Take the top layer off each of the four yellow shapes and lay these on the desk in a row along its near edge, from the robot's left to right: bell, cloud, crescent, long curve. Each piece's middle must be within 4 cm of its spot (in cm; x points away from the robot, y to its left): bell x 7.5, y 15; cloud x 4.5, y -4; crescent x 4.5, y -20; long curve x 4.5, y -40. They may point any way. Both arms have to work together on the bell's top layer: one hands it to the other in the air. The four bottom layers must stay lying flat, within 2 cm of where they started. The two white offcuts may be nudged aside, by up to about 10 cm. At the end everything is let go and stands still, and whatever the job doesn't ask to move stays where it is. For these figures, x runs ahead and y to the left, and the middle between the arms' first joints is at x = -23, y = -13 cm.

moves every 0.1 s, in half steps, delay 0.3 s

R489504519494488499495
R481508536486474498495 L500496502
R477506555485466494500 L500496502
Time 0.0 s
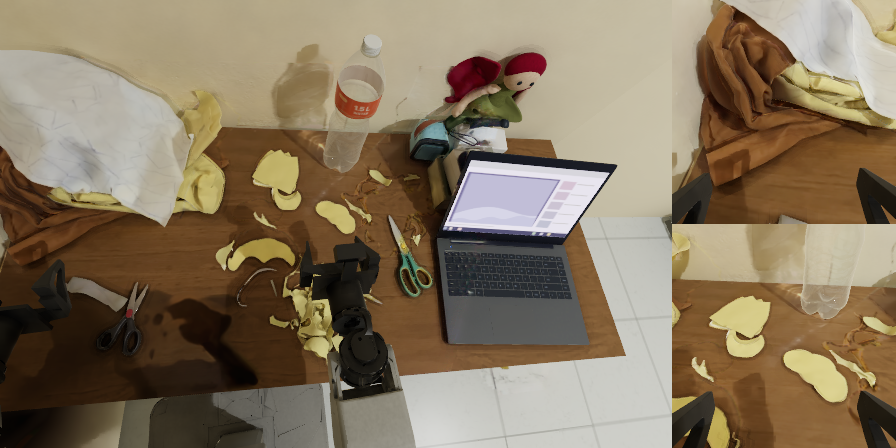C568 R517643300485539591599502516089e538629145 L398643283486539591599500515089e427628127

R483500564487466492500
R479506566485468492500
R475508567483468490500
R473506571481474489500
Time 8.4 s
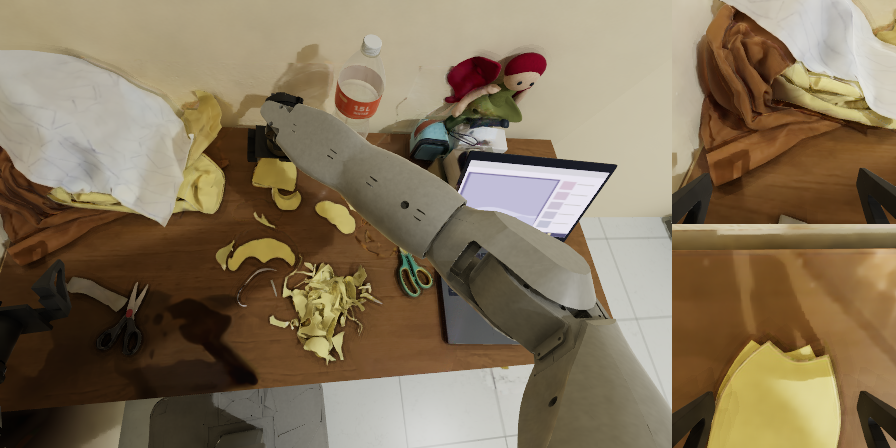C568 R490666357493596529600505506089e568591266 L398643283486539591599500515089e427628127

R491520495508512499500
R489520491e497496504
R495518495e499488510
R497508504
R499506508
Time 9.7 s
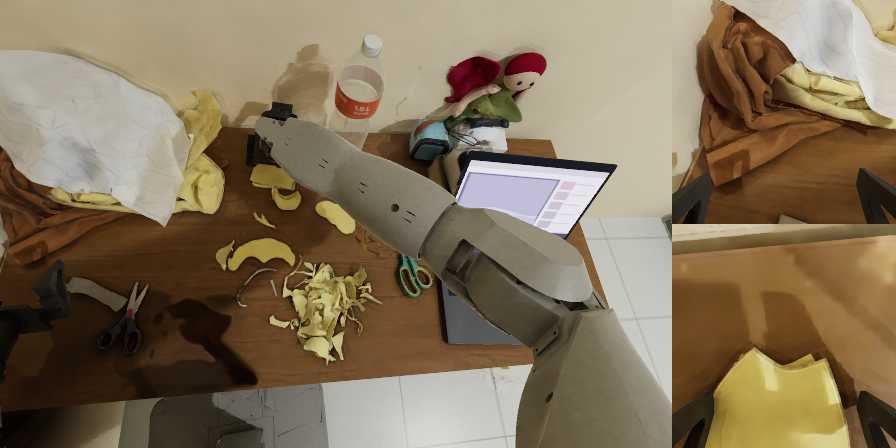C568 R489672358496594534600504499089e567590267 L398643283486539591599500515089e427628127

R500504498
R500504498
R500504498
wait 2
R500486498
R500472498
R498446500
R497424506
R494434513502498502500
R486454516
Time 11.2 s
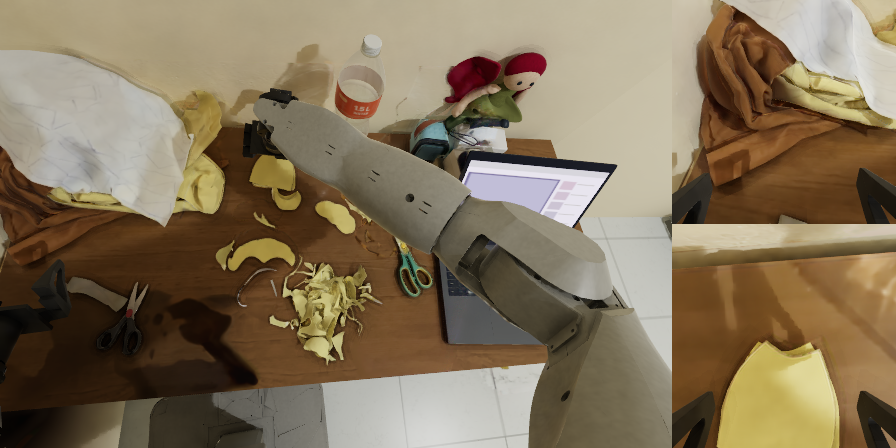C568 R488662357496594533600505500089e569587268 L398643283486539591599500515089e427628127

R496494516
R494496513
R495502509
R495498507
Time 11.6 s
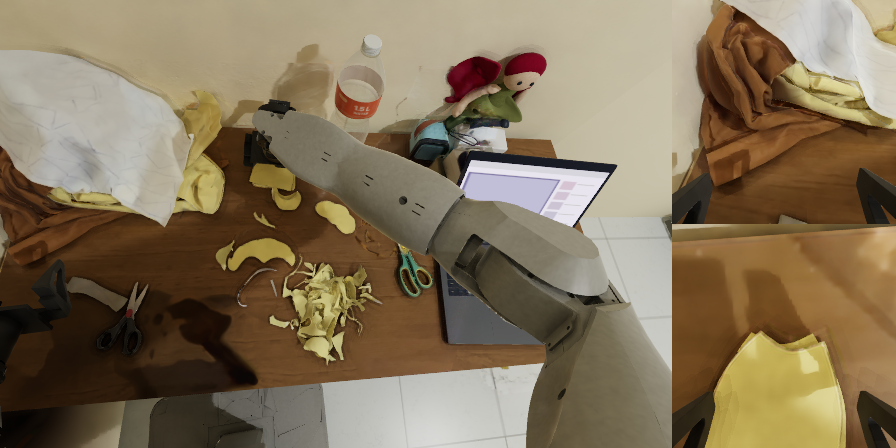C568 R489668355496595531600504500089e568587269 L398643283486539591599500515089e427628127

R495494507
R495492505
R495492505
R497492506
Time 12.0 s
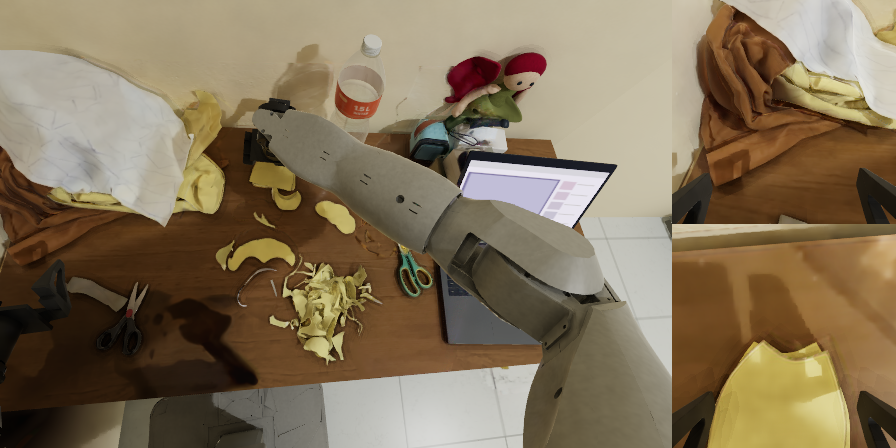C568 R488669356496595532600504500089e567587269 L398643283486539591599500515089e427628127

R497492506
R496492503
R499494504
R499496504
hold
R496502501503498494500
R494506501504498488500
R490510499503498492500
R492512499
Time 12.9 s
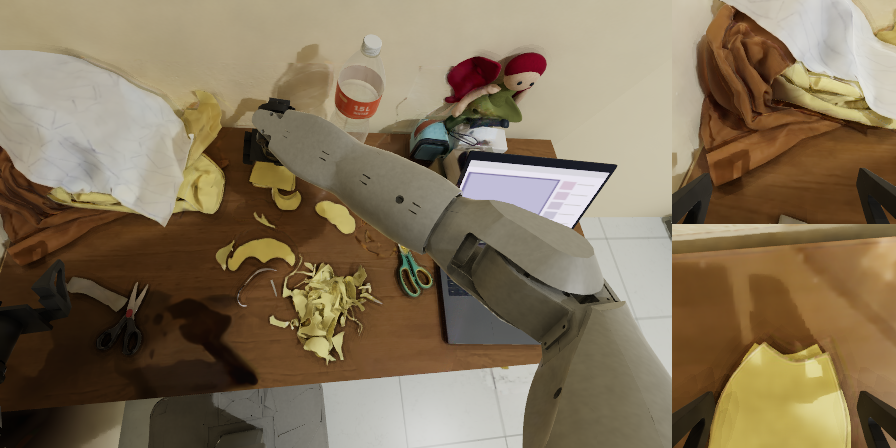C568 R488668357496594533600504500089e567587269 L398643283486539591599500515089e427628127

R502512502
R508516503e495492507
R506518503e495492507
R502510502
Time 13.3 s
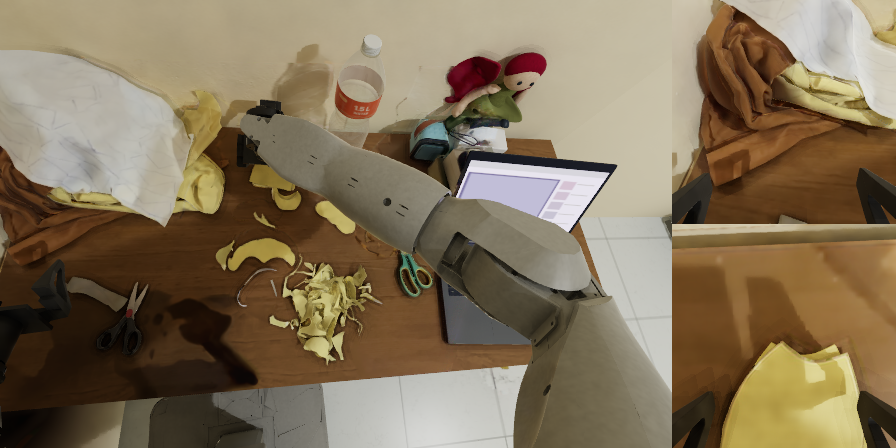C568 R485670357499594535600501502089e565588270 L398643283486539591599500515089e427628127

R504502503
R502500502
hold
hold
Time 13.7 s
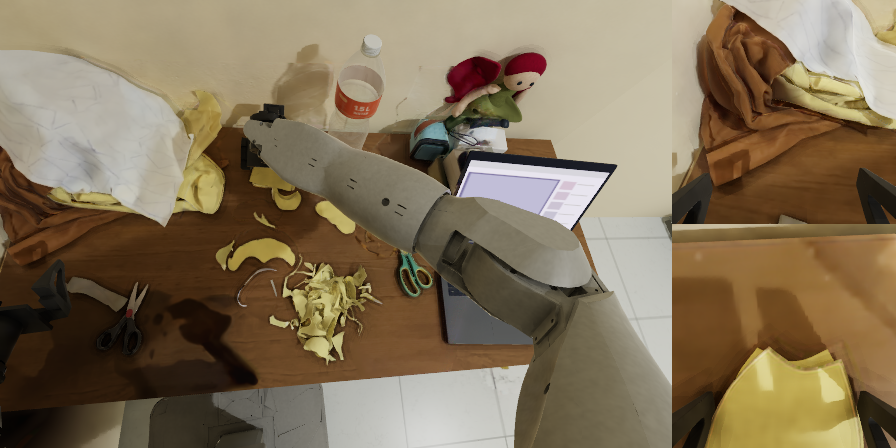C568 R487673357500594535600500501089e565587270 L398643283486539591599500515089e427628127

R502500500498502500495
R502500500498502500495
R500500500500500500490
R500500500500500500490
R500500500500500500495
R500500500500500500495
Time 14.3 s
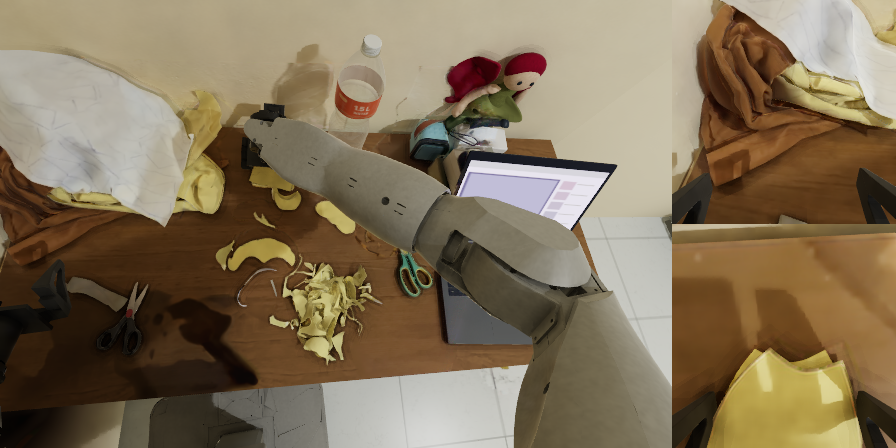C568 R487673357500594534600500501087e564587270 L398643283486539591599500515089e427628127

R500488502500500500495
R501476504500500500505
R497458494500492500500
R490444481500484500500
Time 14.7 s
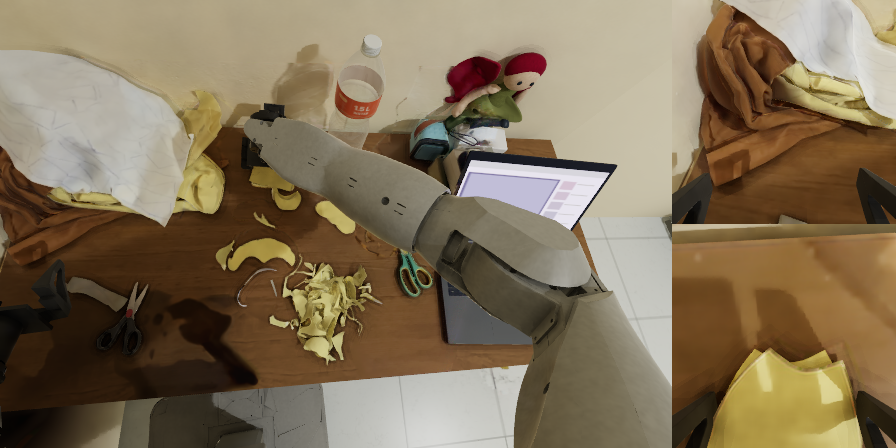C568 R487673357500594534600500501087e565586271 L398643283486539591599500515089e427628127

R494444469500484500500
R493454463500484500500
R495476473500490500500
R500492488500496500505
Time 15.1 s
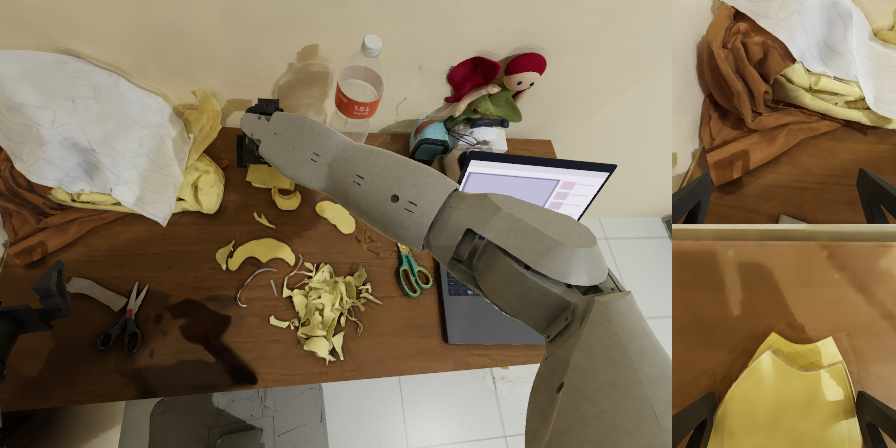C568 R485664354497594534600500509087e568584271 L398643283486539591599500515089e427628127

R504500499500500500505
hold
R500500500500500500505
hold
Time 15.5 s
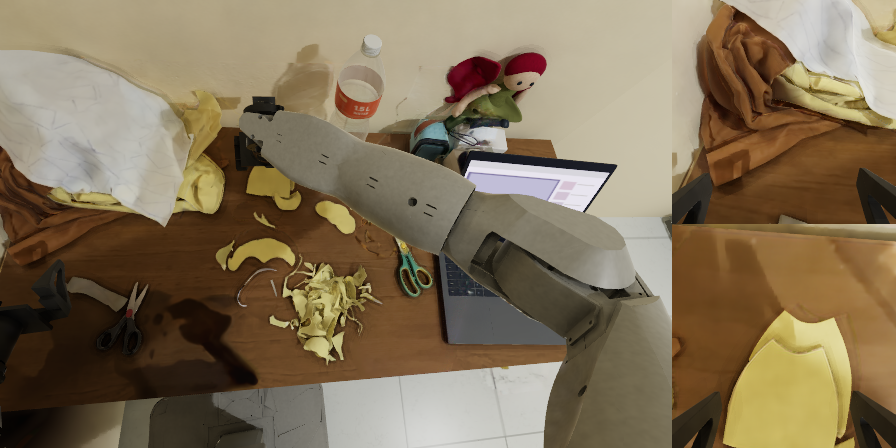C568 R484661351495594534599500513078e571582270 L398643283486539591599500515089e427628127

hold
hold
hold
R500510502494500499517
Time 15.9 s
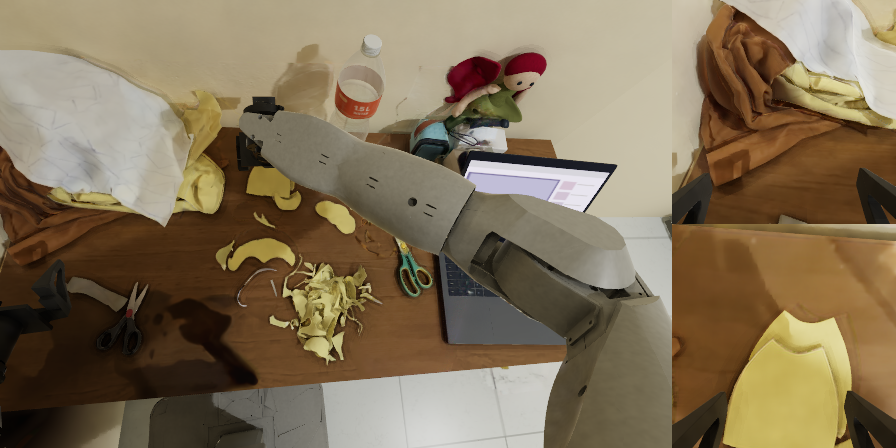C568 R484661351495594534599500513073e571582270 L398643283486539591599500515089e427628127

R500518502490500499517
R501522504490500499511
R494516501492500499500
R494514501492500499500e484490514
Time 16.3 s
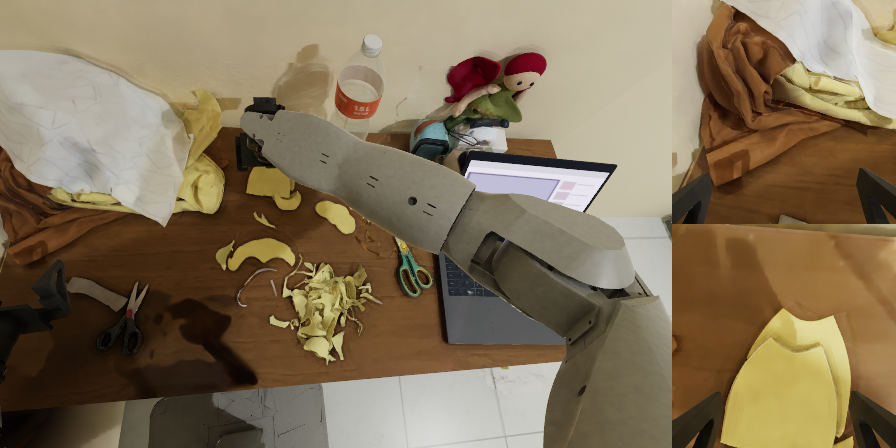C568 R486662351496595531599500512088e571582271 L398643283486539591599500515089e427628127

R496514501494498499500e486486514
R497508508496498499500
R497506510496500499500
R495504505
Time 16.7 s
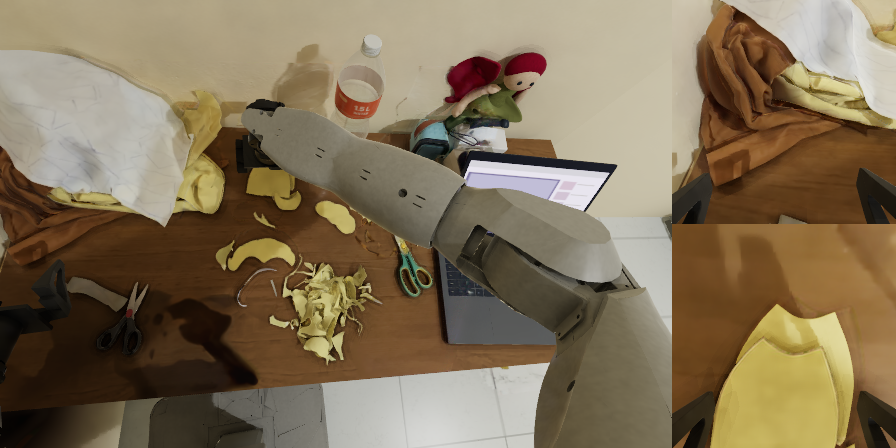C568 R486667350498597525599499513089e568582272 L398643283486539591599500515089e427628127

R494502501
R494498499
hold
hold
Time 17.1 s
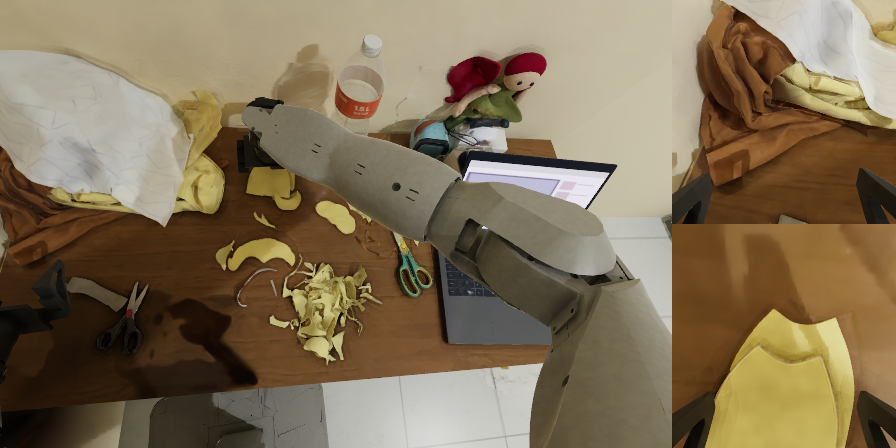C568 R486668351498597524599499513089e566581273 L398643283486539591599500515089e427628127

R496508499
R496516499
R496514497
R496514497
R501518496
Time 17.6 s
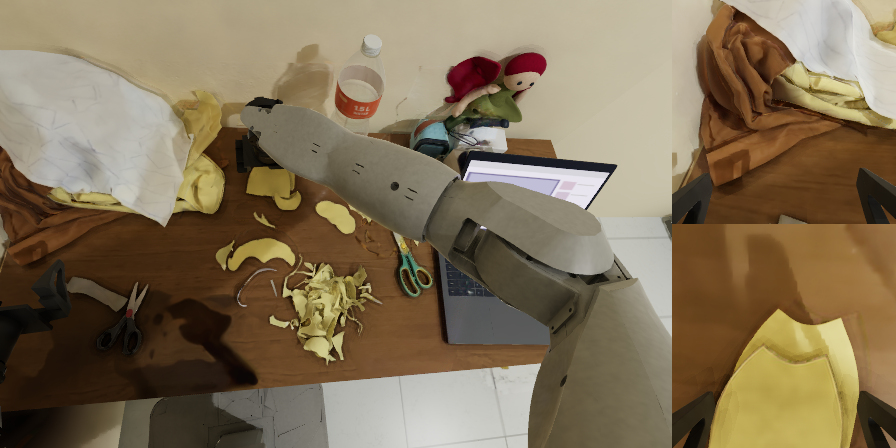C568 R485668352497597524599500513089e566582273 L398643283486539591599500515089e427628127

R503522496
R503522496
R501520496
R501514496
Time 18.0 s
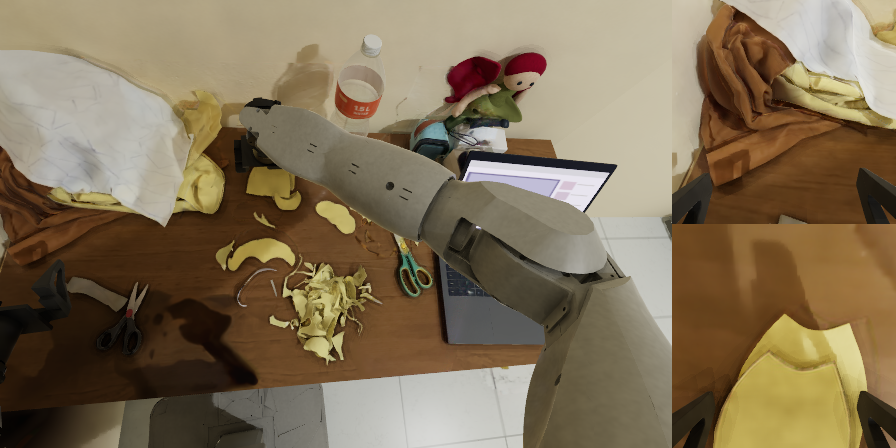C568 R484670352497597523599500513089e564582273 L398643283486539591599500515089e427628127

R501510496
R502506498
R502506500
R500504498
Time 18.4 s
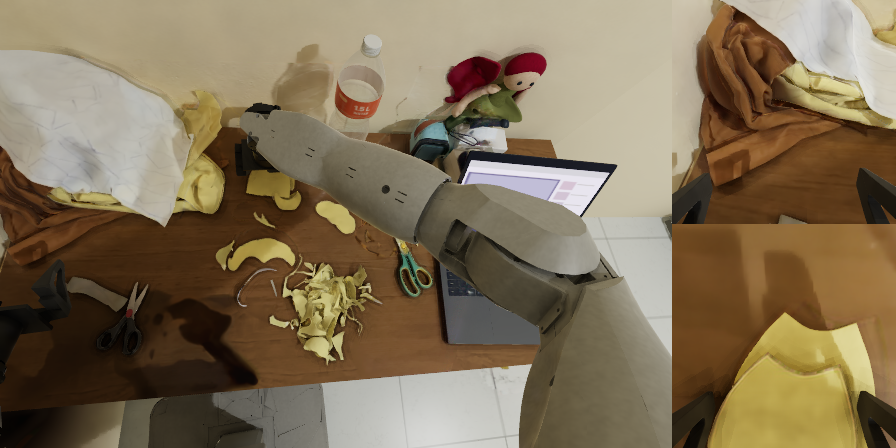C568 R484672351497597523599500513089e564583273 L398643283486539591599500515089e427628127

R500504498
R500504498
hold
hold
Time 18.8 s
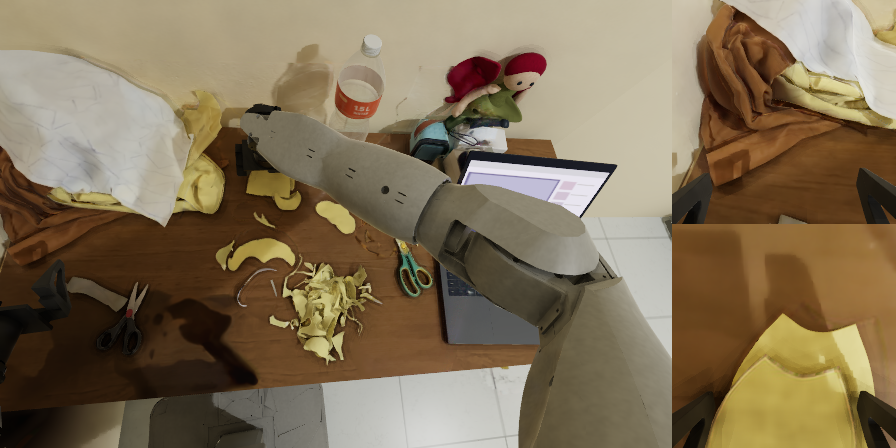C568 R484672352497597523599500513089e564583273 L398643283486539591599500515089e427628127

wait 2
R500500500502500502495
R500500500502500502495
R502500498500500500490
R498500498500500500490
R498500498500500500490
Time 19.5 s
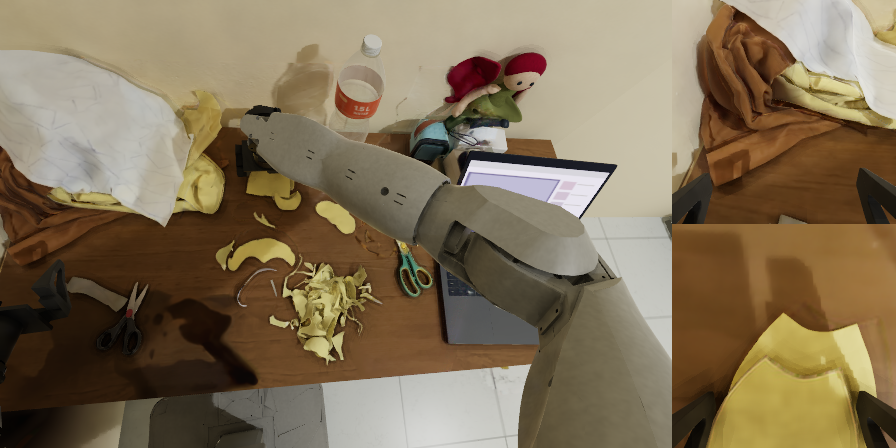C568 R484673352497597524599500513085e564583273 L398643283486539591599500515089e427628127

R500500498500500500495
R500500500500500500495
R499494506500500500495
R499488510500500500505
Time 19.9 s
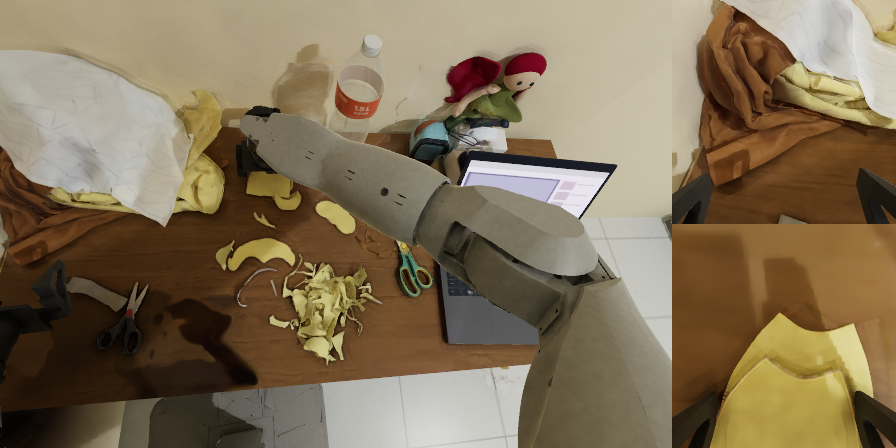C568 R484673351497597524599500513084e564583273 L398643283486539591599500515089e427628127

R498482518
R501482520
R500464514
R496450501
R491446475
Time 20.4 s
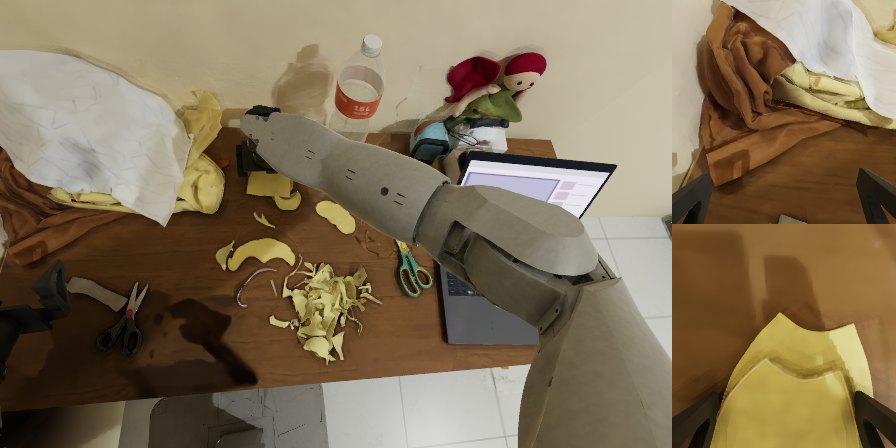C568 R484672352497597524599500514084e564583273 L398643283486539591599500515089e427628127

R494450457
R500472470
R503488490
R507496505
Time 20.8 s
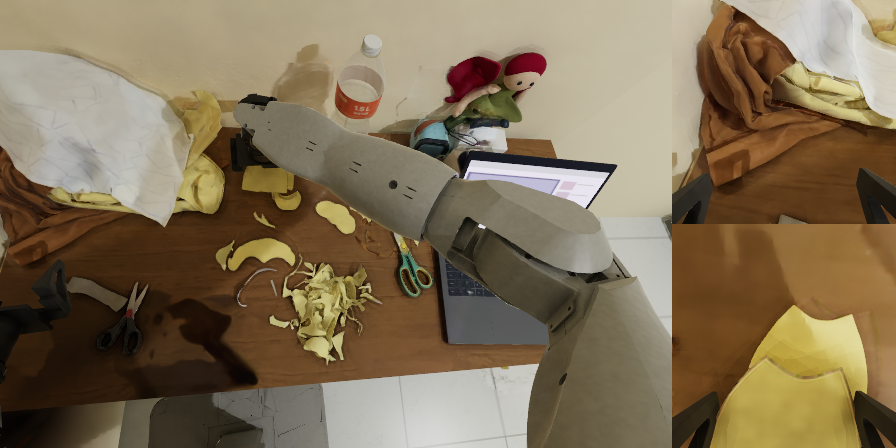C568 R482663348497597524599500514084e566581273 L398643283486539591599500515089e427628127

R503496504
R503496504
R503496504
R503498504
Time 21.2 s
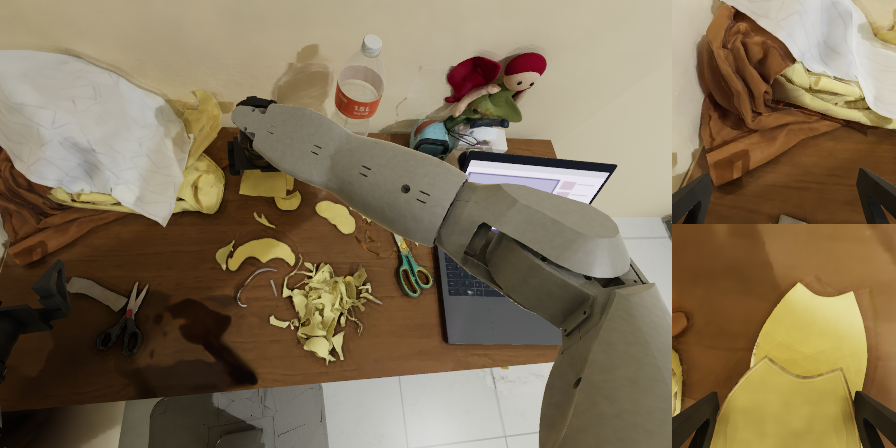C568 R482662346497597524599500514084e569580272 L398643283486539591599500515089e427628127

R501498504
R500496502
R500498502
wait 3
R493490475501492504500 L516500488500504486495
R489482448503484508500 L531498478502506472495
R487478430505478511500 L536498472502506470490
R491480428505480511500 L532500472499504474490e502484470
R493484430505480511500 L527500477499504478490e488486472
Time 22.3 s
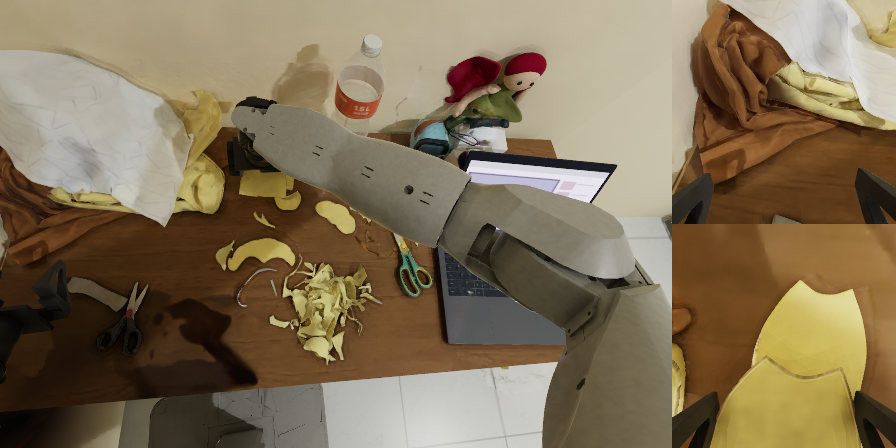C568 R480659342493597525598503519084e572579271 L401642282492539592599491512084e427627126

R487486428503480510500 L523498479501506480490
R483486427503482508500 L527498477501506478490
R479484429503482510500 L529498478501506476490
R471482430505482511500 L527498477501504478490e495486475
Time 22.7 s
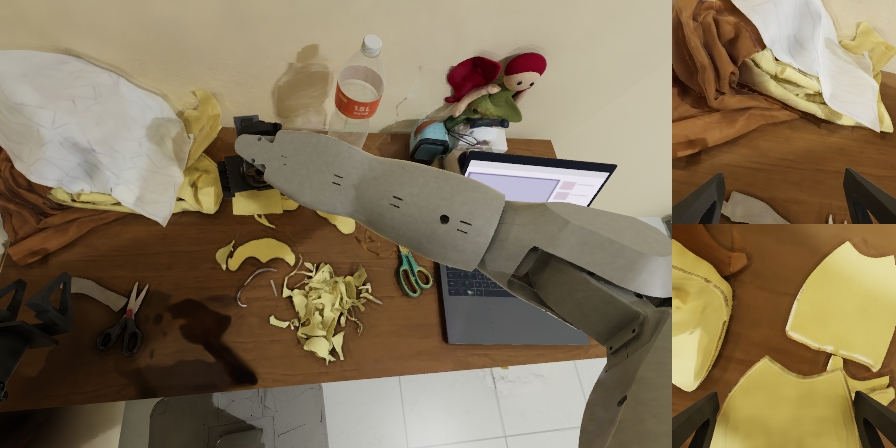C568 R478654330482595527594509532084e581577267 L406642278502539592596475509069e429625121

R471484430505482511500 L527498477501504478490e487486474
R469484431503482510500 L527498477501506478490
R464486433503484510500 L527498477501506478490
R460484436505486511500 L527496479501506476490
